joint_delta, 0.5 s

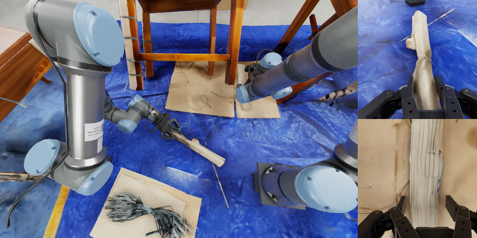R joints -67 -127 -125 -12 88 18, 518 -367 26, 10 1 -100, 7 -100 0, 68. L joints -105 -139 -142 -4 37 109, 199 22 27, -36 -73 -58, -90 45 0, 38. Camera -12 -47 812, 37 9 -92, 11 -99 -5

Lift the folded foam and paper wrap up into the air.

R500500500500500500499 L597547488255436721462
